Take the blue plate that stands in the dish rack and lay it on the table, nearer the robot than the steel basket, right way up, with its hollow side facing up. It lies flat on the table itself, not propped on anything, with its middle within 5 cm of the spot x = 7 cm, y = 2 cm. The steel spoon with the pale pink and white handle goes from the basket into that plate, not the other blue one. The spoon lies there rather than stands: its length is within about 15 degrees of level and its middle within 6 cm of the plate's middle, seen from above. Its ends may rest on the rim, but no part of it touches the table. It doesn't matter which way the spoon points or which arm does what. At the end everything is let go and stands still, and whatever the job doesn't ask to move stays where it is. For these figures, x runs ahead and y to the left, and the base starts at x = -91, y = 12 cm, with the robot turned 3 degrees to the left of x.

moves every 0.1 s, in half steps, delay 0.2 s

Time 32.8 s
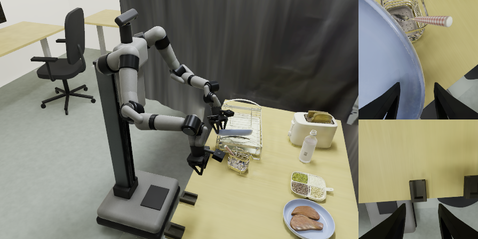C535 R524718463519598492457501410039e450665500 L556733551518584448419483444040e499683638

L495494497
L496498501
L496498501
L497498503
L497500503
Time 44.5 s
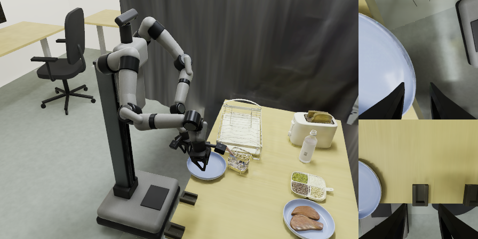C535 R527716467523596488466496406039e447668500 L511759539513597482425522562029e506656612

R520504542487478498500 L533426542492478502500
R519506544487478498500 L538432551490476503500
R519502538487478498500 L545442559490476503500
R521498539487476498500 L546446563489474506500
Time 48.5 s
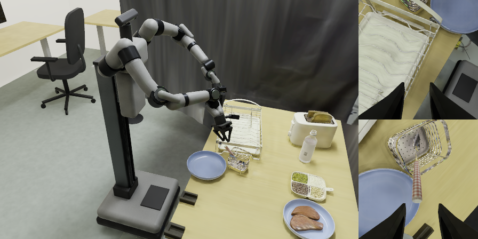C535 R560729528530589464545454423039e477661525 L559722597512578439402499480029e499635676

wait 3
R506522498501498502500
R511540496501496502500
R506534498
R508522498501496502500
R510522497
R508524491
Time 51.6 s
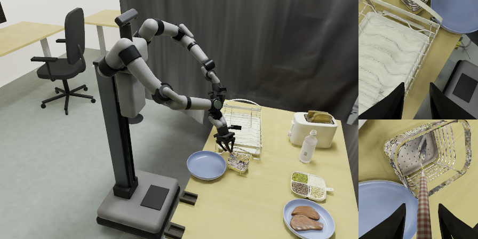C535 R565744525529589465549455426039e481661532 L559722597512578439402499480029e499635676

R501496502501500497475
R500498500500500500487
R499498498500500500487
R499498496500500500487
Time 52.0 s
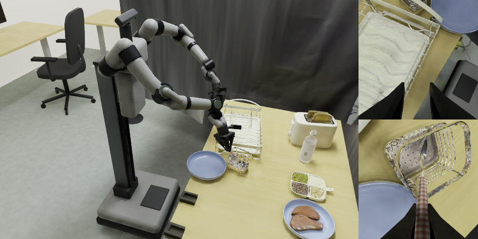C535 R565744526530589466549455425014e481661532 L559722597512578439402499480029e499635676

R492476501
R484456501
R473430496
R470412491
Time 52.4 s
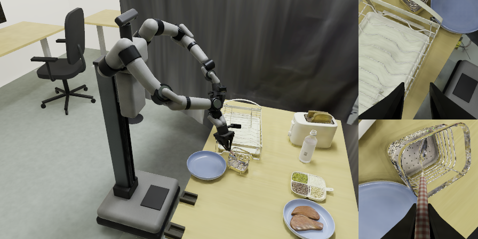C535 R564742527530590468549456425014e479661529 L559722597512578439402499480029e499635676

R467402490506498494490
R463402491517496488490
R451426474524498484490
R441452467527496481490
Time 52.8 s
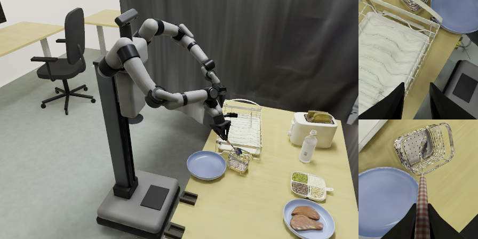C535 R558725529534590473550459424014e472658518 L559722597512578439402499480029e499635676

R424492468530494484490
R420506467530496484490e379482426
R425520463532496483490
R429530464530496482490
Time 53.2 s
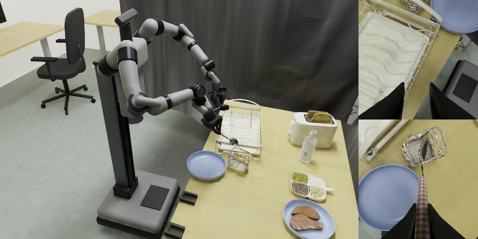C535 R548716526547588493548468418014e453657501 L559722597512578439402499480029e499635676

R433544467530494484490
R436554479533492485490
R445562480533494485490
R452566482532494483490
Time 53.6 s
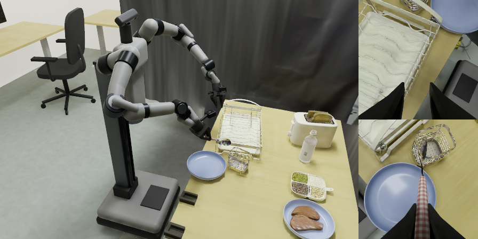C535 R536721520559579515548480415014e433653492 L559722597512578439402499480029e499635676

R459572484532494483490
R464576486532494483490
R479548492520496489490
R490546501510498497490
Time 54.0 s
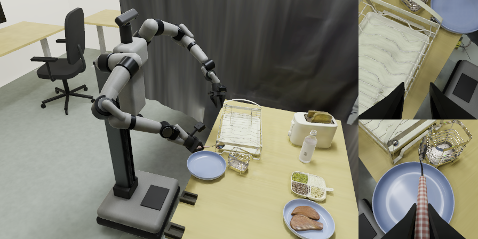C535 R529734518568564535551494414014e423655492 L559722597512578439402499480029e499635676

R501540510508496493490
R501546502506498494490
R491548505506498498490
R501522508505498496490
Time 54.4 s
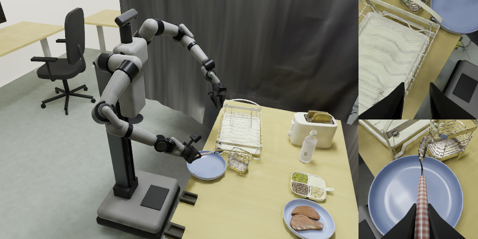C535 R526744516570559541551498414014e421663494 L559722596512578439402499480029e499635676

R506512504
R507512502
R505514503
R502514506
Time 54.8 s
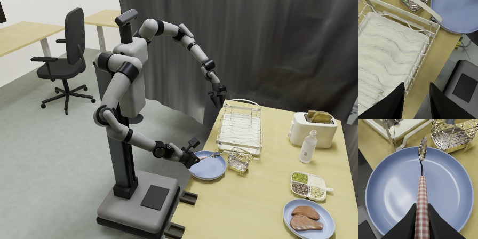C535 R525751516570557542552500414014e421668497 L559722596512578439402499480029e499635676

R502512506
R503510503
R503510503
R503508503
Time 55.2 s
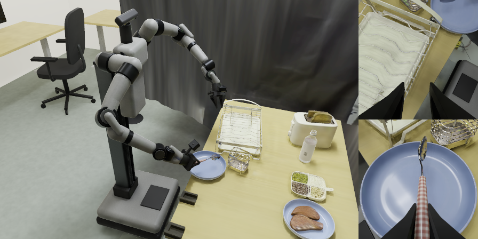C535 R525754516570557542552500414014e422671498 L559722596512578439402499480029e499635676

R503502503
R504496505
R503494503
R503494503
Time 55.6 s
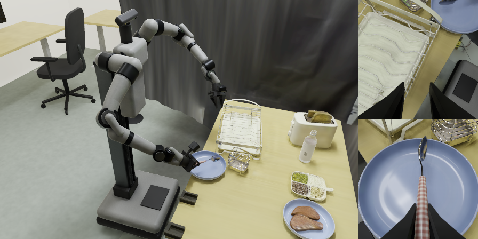C535 R525756516570557542552500414014e422673499 L559722596512578439402499480029e499635676

R503494503
R503494501
R503496501
hold
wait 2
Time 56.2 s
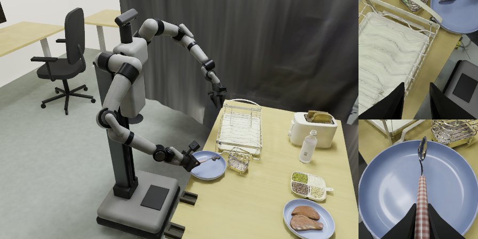C535 R526756516570557543552500415014e422673499 L559722596512578439402499480029e499635676

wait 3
R501510508
R502520514
R501520516501500502490
R501516510
R499516504
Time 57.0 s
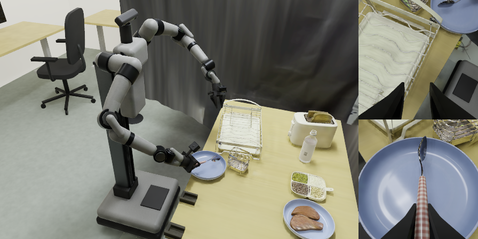C535 R526758517570557543552499415014e423675500 L559722596512578439402499480029e499635676

R499516503
R503510503500498500490
R503510503
R503510501
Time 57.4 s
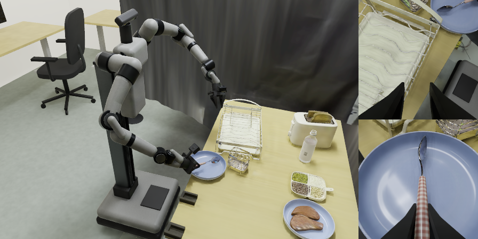C535 R526762519570558543552500415014e424678502 L559722596512578439402499480029e499635676

R503508501
R500504500
hold
hold
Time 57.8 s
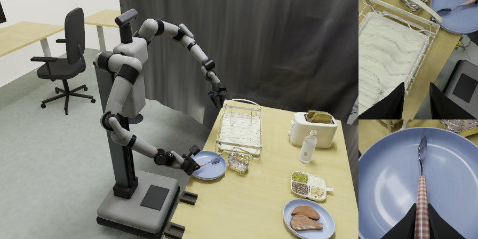C535 R526764519570557543553500415014e425679503 L559722596512578439402500480029e499635676

hold
R498500501498500501523
R500500500498500501523
R498500501500500500520
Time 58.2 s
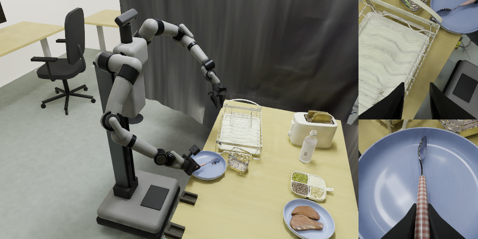C535 R526764519570557543553500415015e425680504 L559722596512578439402500480029e499635676

hold
hold
R502496499
R502494499
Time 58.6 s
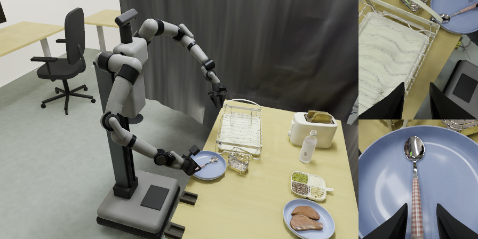C535 R526765519569558543553500415035e425680504 L559722596512578439402500480029e499635676

R491470490
R478446484
R458422469
R446416463
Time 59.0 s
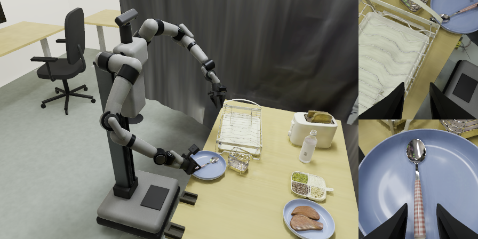C535 R525762519570556544553500415035e423677502 L559722596512578439402500480029e499635676

R436412460
R436410458
R441420462
R450428464
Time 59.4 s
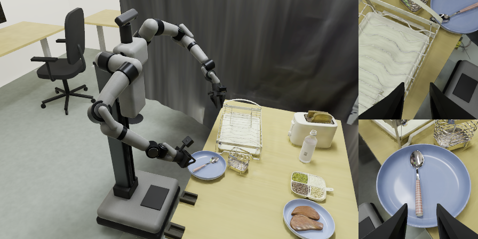C535 R516744513570556544553500415035e417659493 L559722596512578439402500480029e499635676

R470460478
R486486490
R498496501
hold
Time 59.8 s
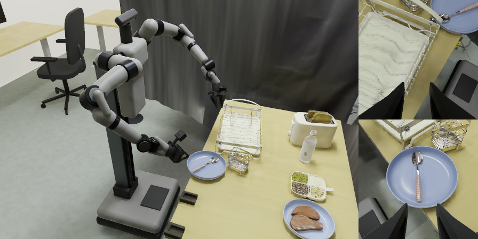C535 R509733508569557544554499416035e414642490 L559722596512578439402500480029e499635676

hold
hold
hold
hold
hold
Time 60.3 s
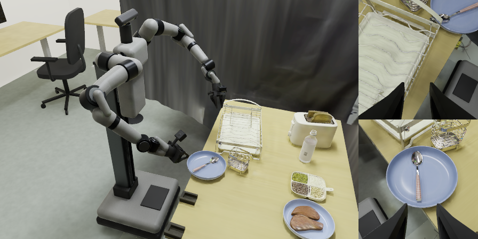C535 R509733508569557543554499416035e414642490 L559722596512578439402500480029e499635676

hold
hold
hold
hold
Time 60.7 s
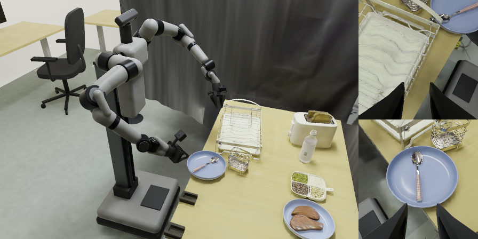C535 R509733508569557543553499415035e414642490 L559722596512578439402500480029e499635676

hold
hold
hold
hold
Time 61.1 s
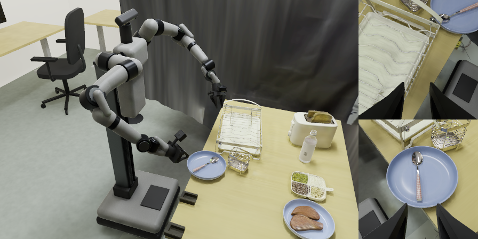C535 R509733508569557543553499415035e414642490 L559722596512578439402500480029e499635676

hold
hold
hold
hold
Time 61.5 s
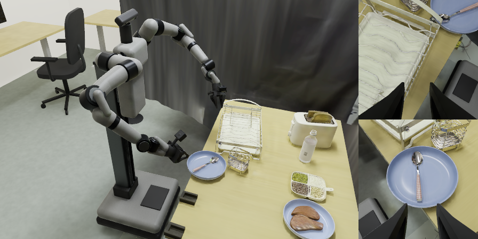C535 R509733508569557543553499415035e414642490 L559722596512578439402500480029e499635676

done
